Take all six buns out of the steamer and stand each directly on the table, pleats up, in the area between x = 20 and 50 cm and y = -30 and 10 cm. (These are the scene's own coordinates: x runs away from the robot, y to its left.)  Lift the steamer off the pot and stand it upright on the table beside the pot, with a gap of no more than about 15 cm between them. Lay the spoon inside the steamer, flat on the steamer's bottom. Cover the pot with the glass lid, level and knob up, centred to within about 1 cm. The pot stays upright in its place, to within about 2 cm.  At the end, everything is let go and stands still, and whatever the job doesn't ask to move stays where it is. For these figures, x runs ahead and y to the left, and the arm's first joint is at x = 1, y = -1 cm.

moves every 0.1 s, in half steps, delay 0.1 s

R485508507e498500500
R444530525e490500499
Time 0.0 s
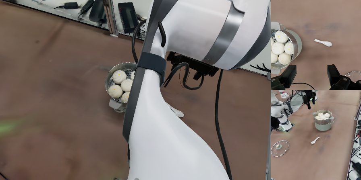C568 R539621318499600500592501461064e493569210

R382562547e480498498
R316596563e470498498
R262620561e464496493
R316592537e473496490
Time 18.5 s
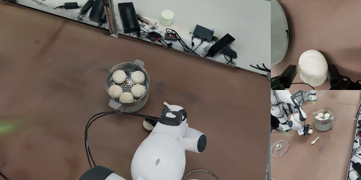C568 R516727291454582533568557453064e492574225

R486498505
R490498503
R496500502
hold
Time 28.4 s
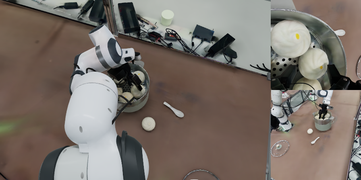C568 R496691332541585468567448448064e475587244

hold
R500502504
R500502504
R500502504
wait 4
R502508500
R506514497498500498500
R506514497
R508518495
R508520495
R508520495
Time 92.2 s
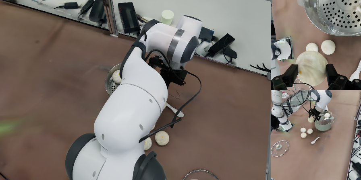C568 R522671306478582448534557575057e485585243

R536532431
R527522444
R525524442500498502490
R527524440
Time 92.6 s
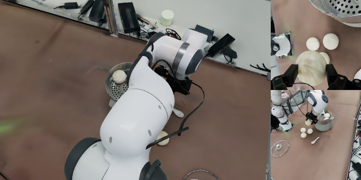C568 R528677298478582447533558575057e486582240

R533532435500496502490
R524522448
R525526446
R528528446500498500490
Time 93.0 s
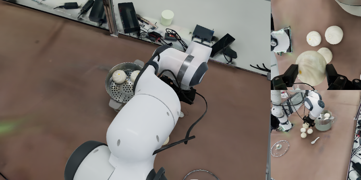C568 R533683290478581446531559575057e487581238

R535534439498496500490
R526524450
R528528450
R532530448
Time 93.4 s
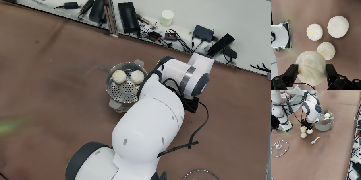C568 R538690282479580444530560574057e488580237

R539538443500500502490
R532526452
R534530453e521494490
R538536453500498500490
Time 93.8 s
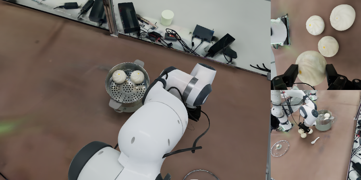C568 R543697274478580444529560574057e489580237

R540544447
R531534458
R530540458
R533546461498498502490
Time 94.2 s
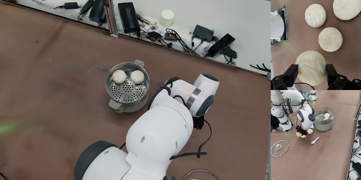C568 R548704266479580444528560575057e491580237

R540558455
R535548465
R535556467494500500490
R530556476494500500490
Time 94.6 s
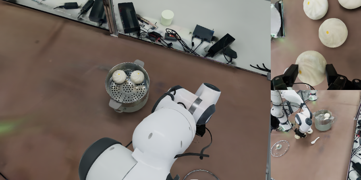C568 R551712259479580444527560575057e492582238

R528558482
R521546490
R513542493
R504536496
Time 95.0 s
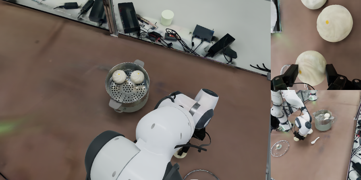C568 R554719255481578441525562574057e493585242

R498532500
R496530502502506502490
R496528504502506502490
R498526504502506502490
